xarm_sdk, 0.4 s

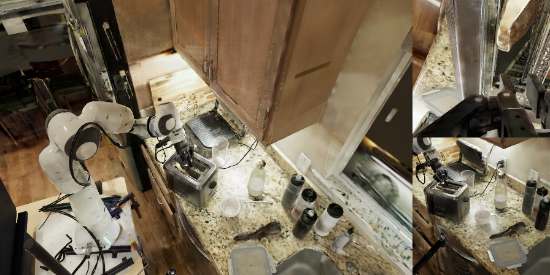R 474 88 226, 13 -49 -86, 80 57 -20, 19. Camera 258 -706 1340, 24 63 -74, 93 -36 0
arm.set_servo_cartesian([473.9, 87.7, 225.8, -166.9, 27.4, 131.5])
arm.set_gripper_position(187)

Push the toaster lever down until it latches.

arm.set_servo_cartesian([514.4, 24.6, 264.0, -181.5, 8.3, 125.6])
arm.set_gripper_position(0)
